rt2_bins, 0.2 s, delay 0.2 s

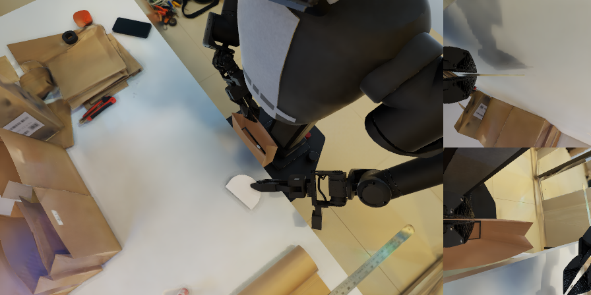R 6 -57 12, -8 75 -66, 99 0 -12, 1. L 172 141 58, 70 -59 -41, 57 10 82, 3. Camera 340 194 875, -18 -26 -95, -82 58 0

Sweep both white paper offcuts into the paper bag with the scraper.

0 129 122 135 128 128 128 255 130 130 121 128 124 131 255
